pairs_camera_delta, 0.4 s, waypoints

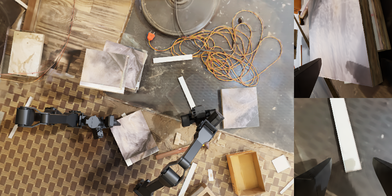R 260 72 1494, -9 -44 89, 98 -20 0, 56. L -174 146 1497, 79 21 58, -61 21 76, 81. Camera 1537, 0 -6 -100

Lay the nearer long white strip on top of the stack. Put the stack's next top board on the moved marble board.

R: grip=+1 | L: position x=-36 y=-15 z=-40 rotation rx=+1.8 ry=+4.4 rz=-1.4
